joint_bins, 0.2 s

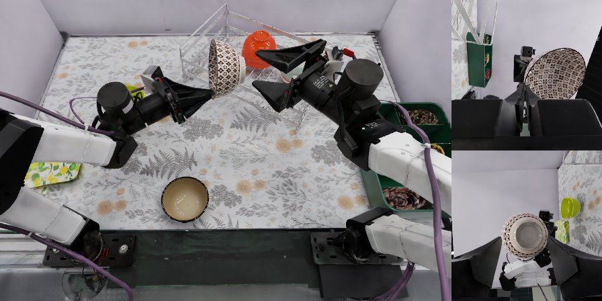R joints 23 61 31 30 -19 92, 294 -82 288, 75 66 -1, -3 1 -100, 73. L joints -26 87 26 66 33 -105, 282 30 230, 51 -86 7, 15 17 97, 2. Camera -136 -8 706, 50 0 -87, 0 -100 0

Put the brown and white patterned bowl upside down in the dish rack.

128 129 129 128 128 128 219 128 129 128 130 128 128 0
